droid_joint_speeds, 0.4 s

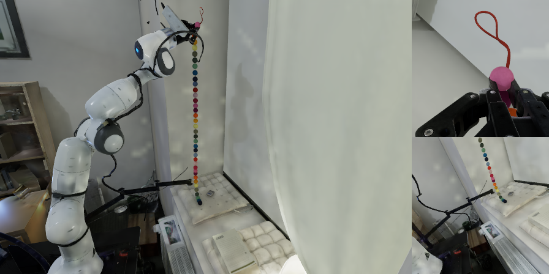R joints 17 17 21 -46 -17 173 -120, 581 366 1085, 78 50 37, 57 -37 -73, 17. Camera 392 -695 896, 21 92 -34, 98 -22 0

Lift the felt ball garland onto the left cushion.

[0.13, 0.10, 0.00, -0.03, -0.12, 0.01, 0.00, 1.00]
